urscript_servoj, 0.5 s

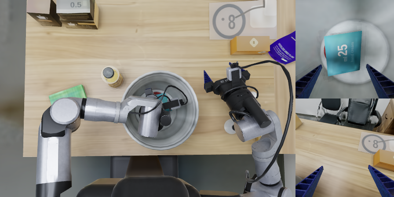R joints 0 -49 -12 -127 -51 60 -85, 443 -306 207, 78 24 -57, 29 -96 0, 103. L joints -82 24 -82 -99 62 74 67, 299 -64 66, 14 -15 -98, -97 -24 -10, 102. Camera 278 -12 1111, 5 -2 -100, -1 -100 2
servoj([0.0001, -0.8527, -0.2024, -2.2164, -0.8972, 1.0424, -1.4887]) # right
rq_move(0) # right
servoj([-1.4328, 0.4102, -1.4370, -1.7321, 1.0858, 1.2981, 1.1707]) # left
rq_move(3) # left

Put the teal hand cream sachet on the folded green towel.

servoj([-1.5624, 0.4210, -1.5655, -1.7323, 1.1735, 1.1714, 1.1107]) # left
rq_move(1) # left
